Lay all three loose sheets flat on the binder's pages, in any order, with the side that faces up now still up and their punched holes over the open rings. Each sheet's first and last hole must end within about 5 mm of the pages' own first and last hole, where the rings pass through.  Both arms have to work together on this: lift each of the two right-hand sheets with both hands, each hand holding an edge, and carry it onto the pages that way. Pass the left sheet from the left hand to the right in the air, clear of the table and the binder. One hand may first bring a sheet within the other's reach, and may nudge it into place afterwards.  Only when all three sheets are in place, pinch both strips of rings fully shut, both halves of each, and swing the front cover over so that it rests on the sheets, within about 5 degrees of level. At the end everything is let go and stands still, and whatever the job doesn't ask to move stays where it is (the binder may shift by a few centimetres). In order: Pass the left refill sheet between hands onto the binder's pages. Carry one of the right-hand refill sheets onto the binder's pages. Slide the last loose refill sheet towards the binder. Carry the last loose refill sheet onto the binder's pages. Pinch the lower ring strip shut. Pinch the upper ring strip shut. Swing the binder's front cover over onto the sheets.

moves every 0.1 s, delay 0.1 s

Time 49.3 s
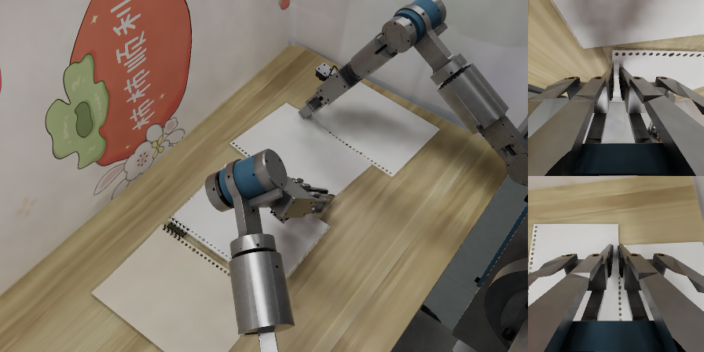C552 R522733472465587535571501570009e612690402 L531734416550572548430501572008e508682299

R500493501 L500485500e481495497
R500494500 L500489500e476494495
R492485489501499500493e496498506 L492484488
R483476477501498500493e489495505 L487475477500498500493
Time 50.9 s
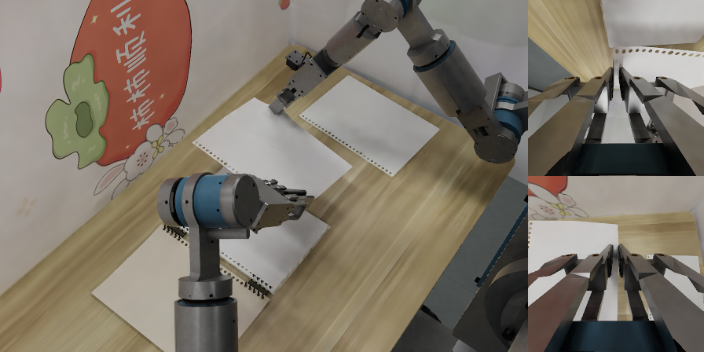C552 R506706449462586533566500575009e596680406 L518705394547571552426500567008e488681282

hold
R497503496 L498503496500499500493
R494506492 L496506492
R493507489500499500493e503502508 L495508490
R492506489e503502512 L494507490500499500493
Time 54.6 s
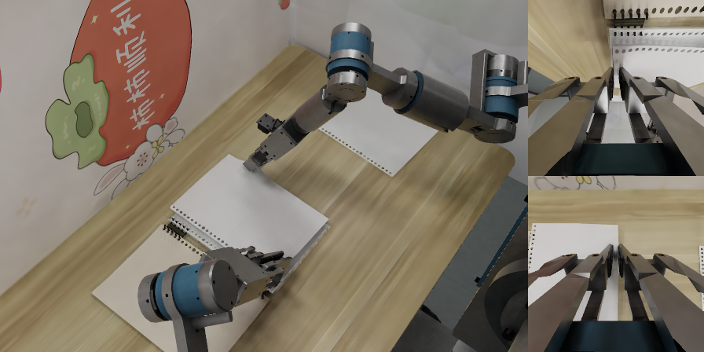C552 R493727430460587531562500579009e597681416 L509725376543572554422500563008e495691260

R499502498 L499502499
Re500498508 L499502499
R499502499e500498509 L499503499
R499502499501499500493 L499502499
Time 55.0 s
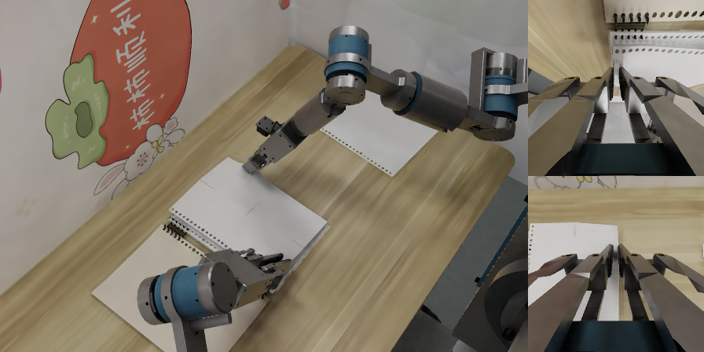C552 R492727429460586531562501579009e597681417 L508726375543572554422500563008e495691259

L500501499
hold
hold
hold
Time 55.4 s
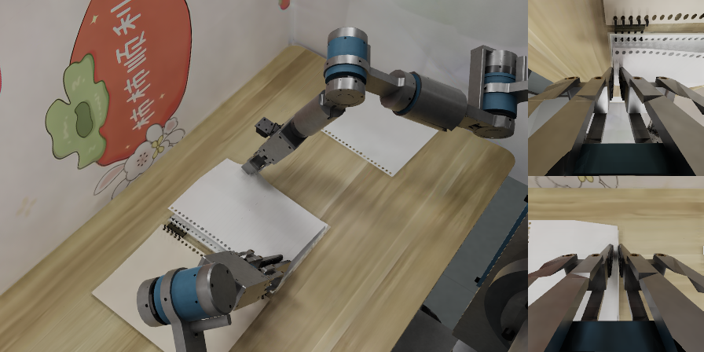C552 R492728429460586531561500579009e597680418 L508727375543572554422500563008e495691259

hold
hold
hold
R498501501 L499501500500499500493
R497501501500499500493 L498501501
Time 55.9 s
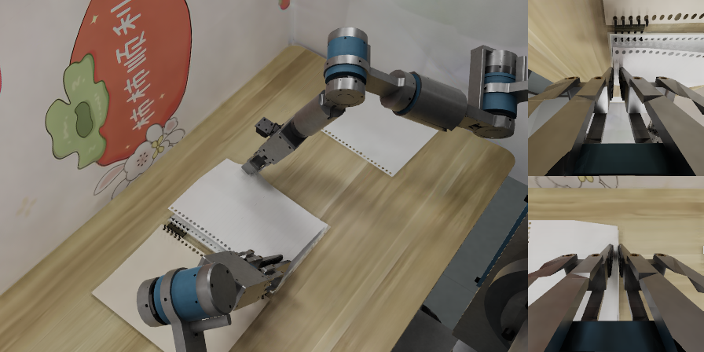C552 R492728429460586531561500579009e597680418 L508727375543572554422500562008e495691259

R497501501 L498500501
R497501500 L498500501500499500493
R497501500500499500493 L498501501
R497500501e498497507 L498501501
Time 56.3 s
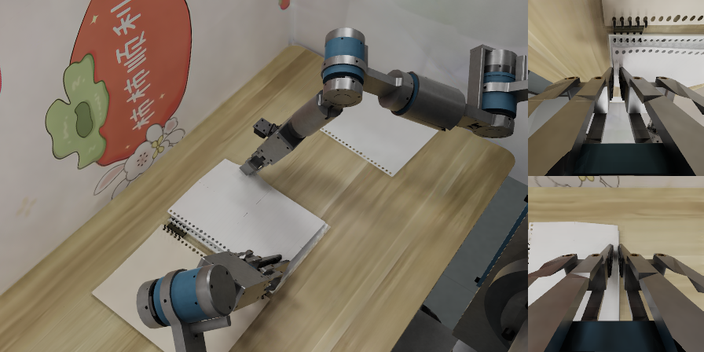C552 R491728429460586530561500580009e597680418 L508727375543572555421500562008e495691258

R498501501e498496508 L498500501500499500493
R498501501 L498500501
hold
R499501500 L499501500
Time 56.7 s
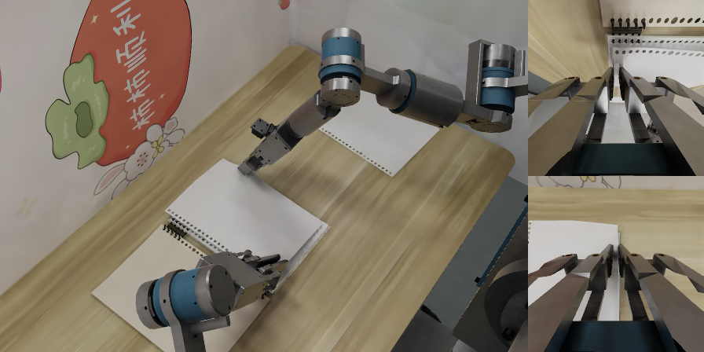C552 R490729429459586530560500580009e596679420 L507727375543572555421500561008e495691258

R500502500 L500502500
R500502500
R500502500 L500501500
R500502500 L500502500
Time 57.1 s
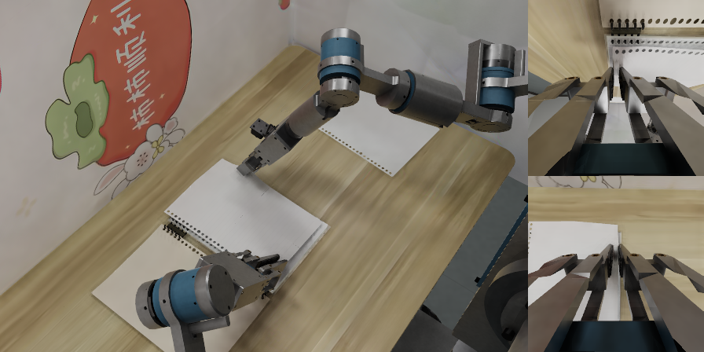C552 R490729429459586530560500580009e596679420 L507728375542572555421500561008e495691258

R500502500 L500502500
R500503500 L500502500
hold
Re500498505
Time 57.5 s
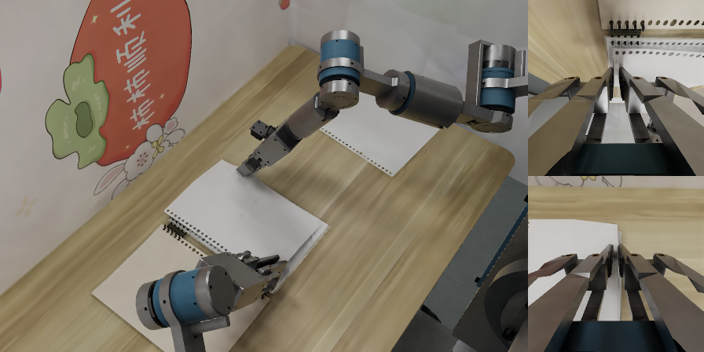C552 R490730429459586530560500580009e597679420 L507728375542572555421500561008e495691258

Re499498505
hold
hold
hold
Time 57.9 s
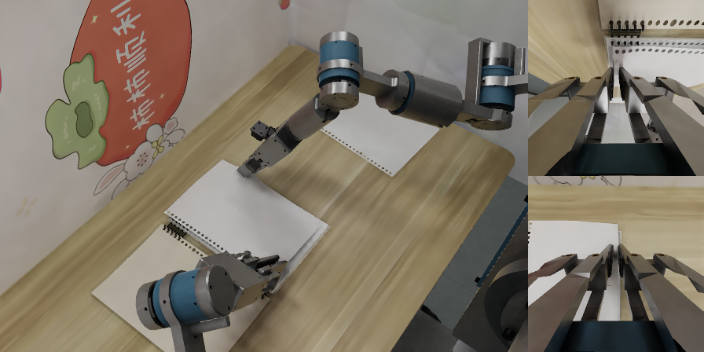C552 R490730429459586530560500580009e597679421 L507728375542572555421500561008e495691258

hold
R501500499 L500500499
R502500499 L501500499
R502500499 L502500499
R502500498 L502500499
R502500498 L502500499
R503501499 L502499498
R503501499 L502499498
